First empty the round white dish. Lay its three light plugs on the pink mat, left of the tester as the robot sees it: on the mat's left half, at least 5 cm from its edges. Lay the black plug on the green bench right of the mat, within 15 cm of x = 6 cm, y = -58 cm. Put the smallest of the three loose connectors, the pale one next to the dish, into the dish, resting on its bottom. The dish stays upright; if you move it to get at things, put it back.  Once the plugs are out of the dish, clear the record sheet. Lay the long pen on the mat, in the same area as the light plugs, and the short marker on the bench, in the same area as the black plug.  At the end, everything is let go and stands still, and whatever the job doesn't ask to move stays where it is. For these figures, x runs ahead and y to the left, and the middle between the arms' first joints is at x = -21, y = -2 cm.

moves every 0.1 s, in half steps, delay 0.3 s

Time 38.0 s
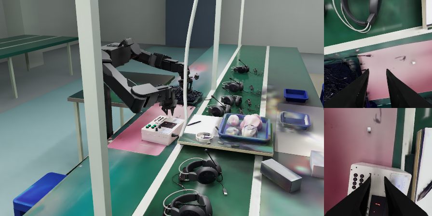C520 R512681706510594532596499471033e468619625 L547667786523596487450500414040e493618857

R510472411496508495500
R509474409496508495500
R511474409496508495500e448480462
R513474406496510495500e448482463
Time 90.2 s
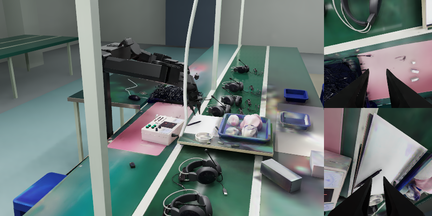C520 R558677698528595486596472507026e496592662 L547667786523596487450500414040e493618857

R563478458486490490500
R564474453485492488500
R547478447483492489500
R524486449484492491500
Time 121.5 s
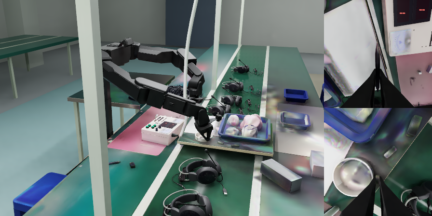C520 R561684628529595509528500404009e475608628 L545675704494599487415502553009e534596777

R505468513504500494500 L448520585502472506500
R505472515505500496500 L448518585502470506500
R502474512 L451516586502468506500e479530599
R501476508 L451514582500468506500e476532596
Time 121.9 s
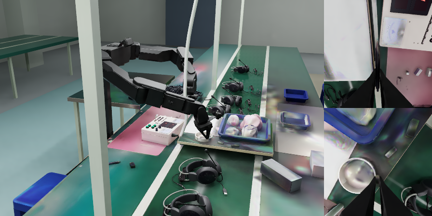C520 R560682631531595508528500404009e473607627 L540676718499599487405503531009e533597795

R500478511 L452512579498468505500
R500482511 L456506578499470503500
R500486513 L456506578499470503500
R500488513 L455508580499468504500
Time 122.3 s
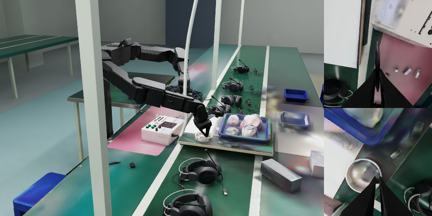C520 R559681633531595509527500404009e472607626 L534678732501599488400502506009e530601811

R499494509 L455508580499468504500
R496500508 L457508580499468503500
R495506504 L457508580499468503500
R495508504 L456506578497468503500
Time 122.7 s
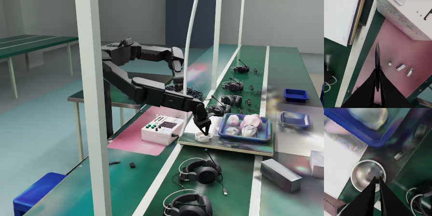C520 R560680637531595509528500404009e472607625 L528679746505599487402503482009e524602825

R497508499e492516495 L458510577497466503500
R497508499e492516496 L456514578497466503500
R501508502 L458528573497470503500
R501504497 L461540569499472503500
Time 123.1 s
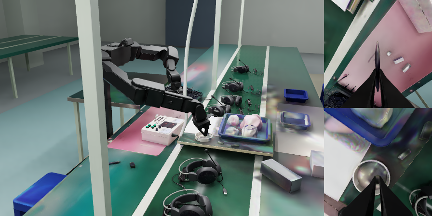C520 R559683638531595508528499404009e472609625 L523680760509599487409503459009e516603837

R504500499 L465548566499474504500e456520542
R506500498 L468552548502484506500e468526529
R506500498 L481552535501488504500
R504500494 L492544520501492502500
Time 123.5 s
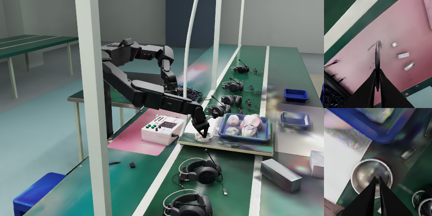C520 R558685639531595510527501404009e471611625 L518686771512598485419501442009e510606845

R504498499 L494542524503492503500
R504498501 L492536518503494501500
R504498501 L490530514
R506496500 L490522508
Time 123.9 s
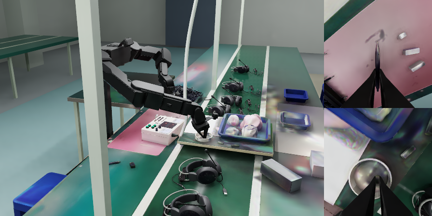C520 R558686638531595509527501404009e471611625 L516694774513598485422501437009e507609848

R506498498 L489520506
R506498500 L489522504
R506498504 L487526505
R504498505 L487526505
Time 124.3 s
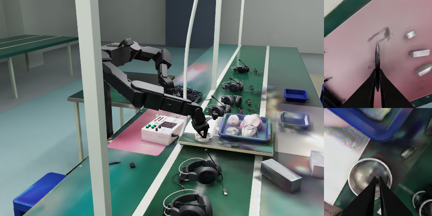C520 R558687637531595509527501404009e471612625 L517697776514598486424502435009e506611847

R505498507 L488526507
R504498505 L487520505
R505498507 L487514505
R504498505 L487510505
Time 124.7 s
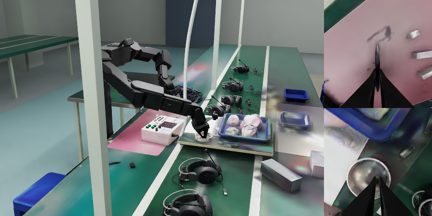C520 R558687637531595509527501404009e471612625 L517700776514598486424502435009e507612847

R504498505 L488510507
R504498505499498498514 L488510507501500504516
R503498503499498498511 L487510505501500504516
R501500502500500500507 L491506505501500504511
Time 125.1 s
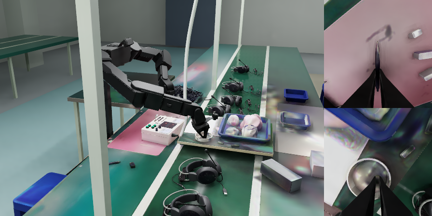C520 R558687637532594509526501404009e471612625 L517700775514598486424502436009e507613846

L496504501
L499502503
hold
hold
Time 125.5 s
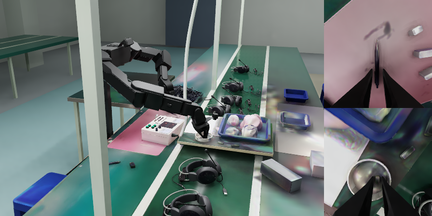C520 R558686638532594509527500404019e471612625 L516701776513598486423501436023e507613846

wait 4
R500480500 L500472500
R501460502 L500444500
R503440501 L502420495
R507426495 L515408501497498492500
R505422479 L515410501497498492500
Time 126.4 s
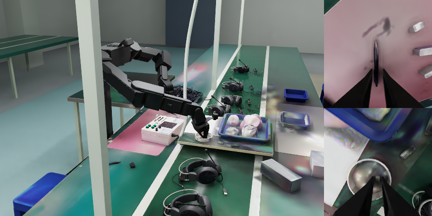C520 R558686639530595509527501404019e471611625 L513699776508599488423499437023e506611847

R500428470 L510412498496500495500
R497454474 L511440500496500495500
R499470481 L513468502497498492500
R498484482 L510486503
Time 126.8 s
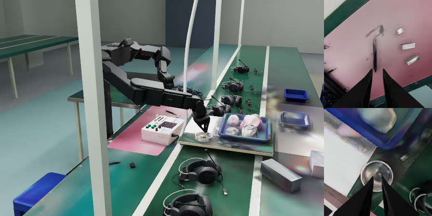C520 R559676641530595510528501404019e470608624 L513685776508599488423499436023e505606850

R499484479 L507488502
R499486479 L507488502
R499486479 L507488502
R499486479 L510490503
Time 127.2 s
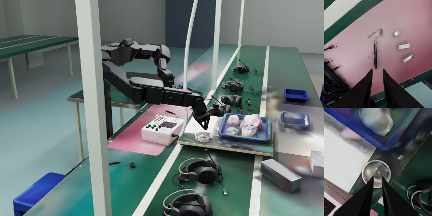C520 R559674641531594510529501404019e470606623 L514682776510599487423499436023e504604851

R500490487 L508492504
R499496496 L505496502
R499498503 L503498501
hold
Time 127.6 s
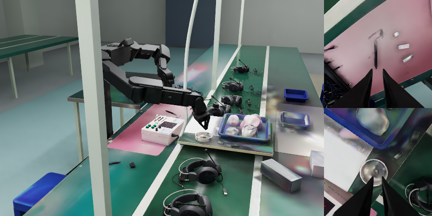C520 R559672638532594509527500404019e469605622 L514681776511599487423500436023e504603852

hold
hold
hold
hold
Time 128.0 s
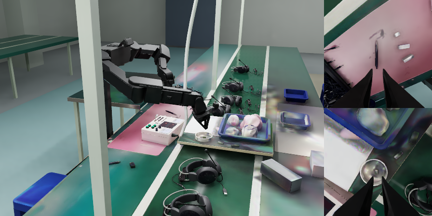C520 R558672638532594509527500404019e469605622 L514681776511599487423500436023e503603852

hold
hold
hold
hold
hold
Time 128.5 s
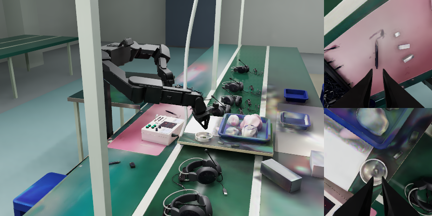C520 R558672638532594509527500404019e469605622 L514681776511598487423500436023e503603852

hold
hold
hold
hold
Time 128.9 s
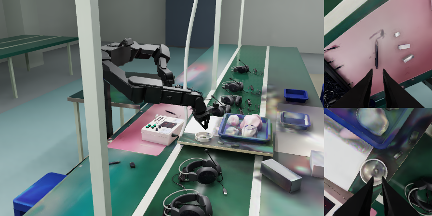C520 R558672638532594509527500404019e469605622 L515681776511598487423500436023e503603852

hold
hold
hold
hold
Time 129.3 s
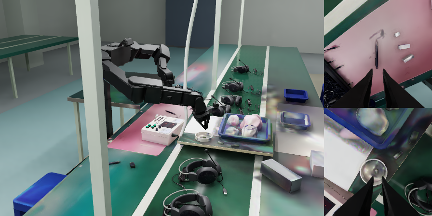C520 R558672638532594509527500404019e469605622 L515681776511598487423500436023e503603852

done
